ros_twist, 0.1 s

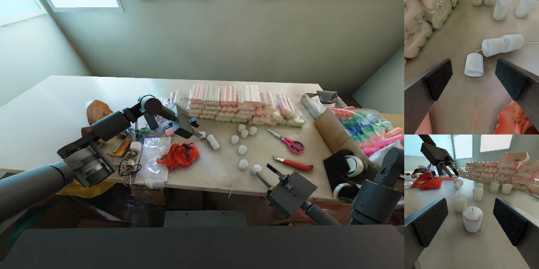R 367 -257 68, 82 54 -18, 55 -83 0, 62. L 603 31 63, 14 -63 -77, -97 -23 1, 62. Base. Head 0 52. Camera 150 1 613, 61 1 -79, -1 -100 -2

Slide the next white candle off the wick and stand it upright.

right_twist: {linear: {x: -0.005, y: -0.004, z: 0.043}, angular: {x: 0.00, y: 0.00, z: 0.00}}
right_gripper: {position: 0.062}
left_twist: {linear: {x: -0.001, y: 0.002, z: 0.040}, angular: {x: 0.00, y: 0.00, z: 0.00}}
left_gripper: {position: 0.062}
cmd_vel: {linear: {x: 0.000, y: 0.000}, angular: {z: 0.00}}
head: {pan: 0.00, tilt: 0.00}
